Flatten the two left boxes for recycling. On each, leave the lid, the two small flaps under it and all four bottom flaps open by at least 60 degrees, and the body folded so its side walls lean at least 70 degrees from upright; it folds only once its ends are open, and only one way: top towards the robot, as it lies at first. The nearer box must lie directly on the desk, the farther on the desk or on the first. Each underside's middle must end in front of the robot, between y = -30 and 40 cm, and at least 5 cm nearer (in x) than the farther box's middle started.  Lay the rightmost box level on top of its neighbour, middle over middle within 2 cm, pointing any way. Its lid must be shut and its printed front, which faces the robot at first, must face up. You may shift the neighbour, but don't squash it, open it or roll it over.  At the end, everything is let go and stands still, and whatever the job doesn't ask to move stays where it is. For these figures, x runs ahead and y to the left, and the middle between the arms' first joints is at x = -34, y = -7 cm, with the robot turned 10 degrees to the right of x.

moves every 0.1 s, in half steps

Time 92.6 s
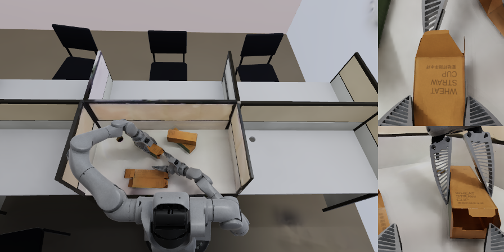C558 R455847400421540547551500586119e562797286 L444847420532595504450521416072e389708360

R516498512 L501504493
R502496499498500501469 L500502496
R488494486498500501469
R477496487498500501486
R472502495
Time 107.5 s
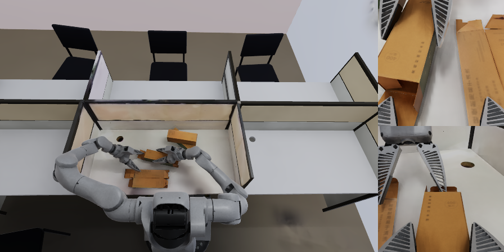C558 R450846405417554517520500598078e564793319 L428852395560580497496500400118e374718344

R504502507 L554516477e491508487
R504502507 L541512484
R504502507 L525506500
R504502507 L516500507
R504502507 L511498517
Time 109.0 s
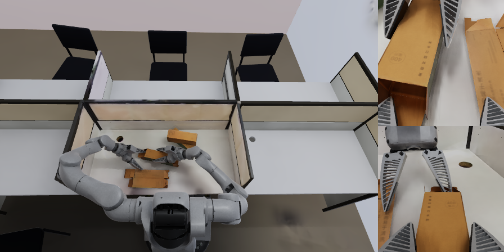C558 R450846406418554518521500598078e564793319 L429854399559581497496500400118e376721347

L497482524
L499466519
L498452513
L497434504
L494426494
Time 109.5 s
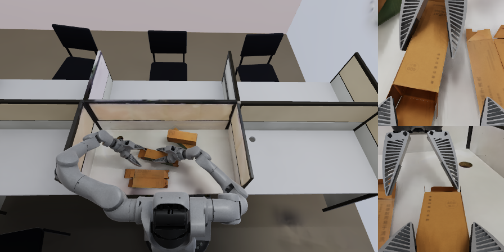C558 R450846406418554518521500598078e564793319 L428844401560580497496499400118e374717345

L495452496
L496480502
L498496496
L500500496
hold
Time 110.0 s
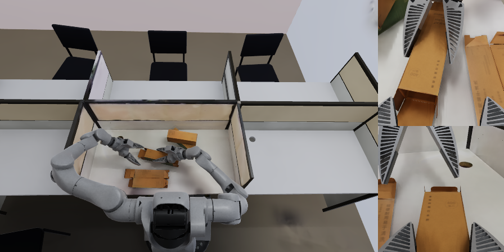C558 R450846406418554518521500598078e564793319 L428839402560580498496500400118e372714342

hold
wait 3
R503502501499500498523 L501472502499506507500
R503502501499500498523 L503446505499514514500
R496470502500514500521 L507426517500516516500
R489430506501528502500 L505426518500516516500
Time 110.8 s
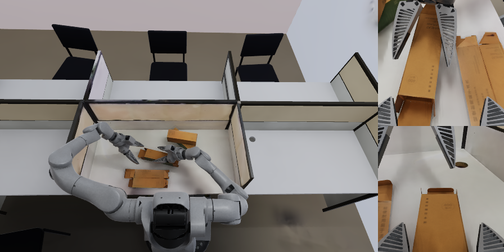C558 R450842407420555524528499596099e564794317 L428830401551585490487496401118e373707342

R502442499498534496460 L505424518501518518500
R516470496493532492460 L507426517501518518500
R525480500492532490460 L506452515501510511500
R528480505494534489460 L503480510
R516494509497520495462 L500496504
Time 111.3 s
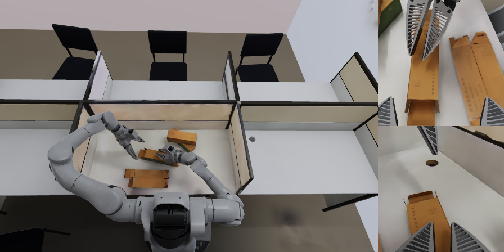C558 R455835408433562542553500585015e558797308 L428819403542590486479494402118e376699344

R505508513498506501486 Le508486507
R506518524 Le511484508
R504516523 L507490512
R501510515 L504498503
R498506505
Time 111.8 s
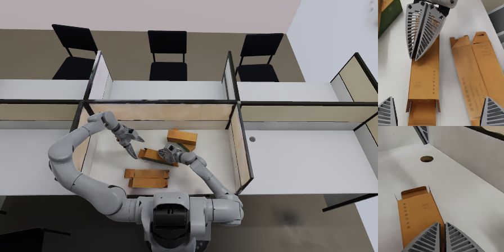C558 R456840411434562542555501584005e557798307 L428819403542590486479494402118e377697344

R495506487
R494508472 Le511486508
R490506462 Le512484509
R490510457 L499494507
R490516457
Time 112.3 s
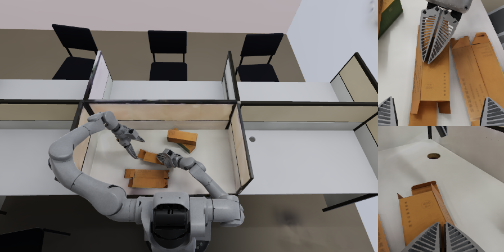C558 R454843403434562542554501584005e557798301 L429819403542590486479495402118e378696345

R490522457
R491528464
R492532468
R496536480 Le511486508
R499538485 Le512486509
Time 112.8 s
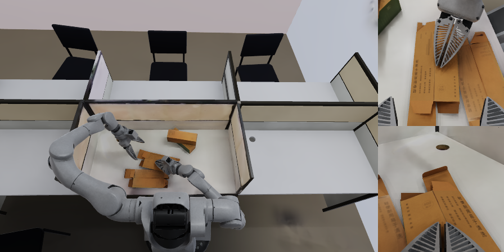C558 R452850395434562542554501584005e558798293 L429820403542590485479494402118e379695346

R501528493 L501494506
R501518497
R501510502
R501508502
R505454518502500499540
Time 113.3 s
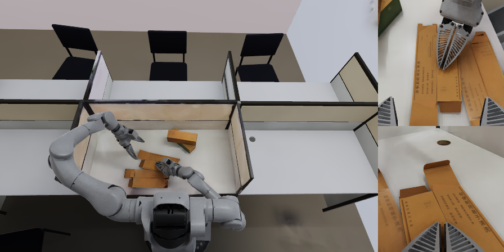C558 R452853394434562542554501584014e558798292 L428819403542590486479494402118e379694346

R510404531502500499540 Le511488508
R533376543505512504540 Le512488509
R552382540507520508540 L501494506
R574406526508530511540
R589422522511538512540
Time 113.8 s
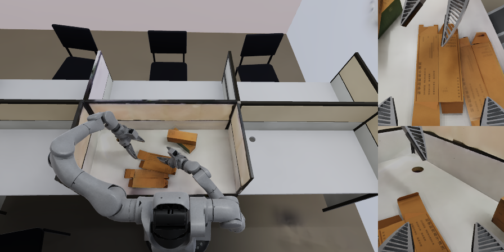C558 R466828404440556557568499573092e557798289 L429819403542590486479495402118e381692347

R602444510510544515525
R611450512513548516511
R566474500508528510500
R518494492501508506500 Le507492505
R504494503 Le507492505
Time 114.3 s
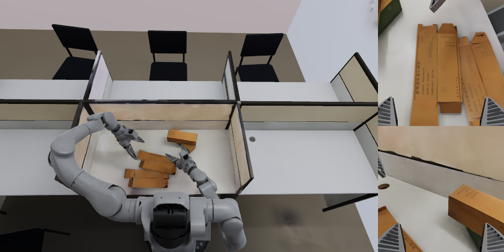C558 R483820406451548573583500555109e555795269 L428820403542590485479494402118e381692348

R499494503 L500498504
R499496503
R499496503
R498496501
hold
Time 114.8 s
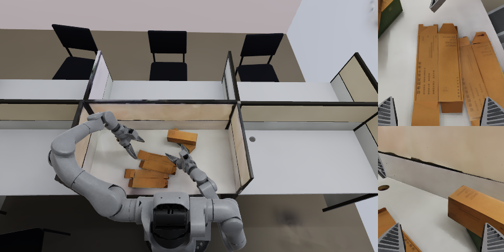C558 R483820406451547574584501555109e554795269 L429819403542590486479494402118e382692348

hold
hold
hold
hold
hold
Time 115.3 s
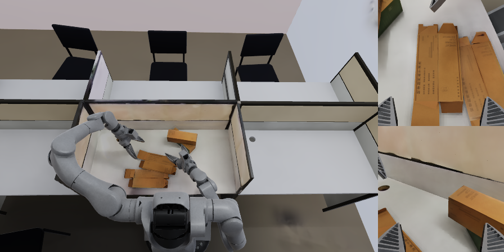C558 R482820406451547574584501555109e554795269 L428819403542590486479494402118e382692348

hold
hold
hold
hold
hold
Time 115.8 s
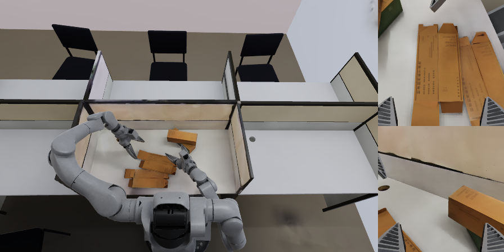C558 R482820406451547574584501555109e554795269 L428819403542590486479494402118e382692348

hold
hold
hold
hold
hold
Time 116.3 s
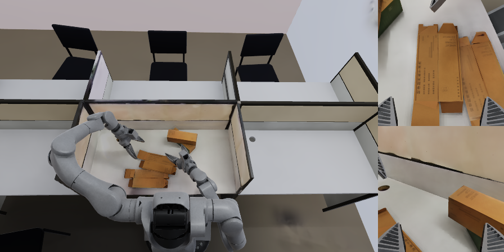C558 R482820406451547574584501555109e554795269 L428819403542590486479494402118e382692348

done
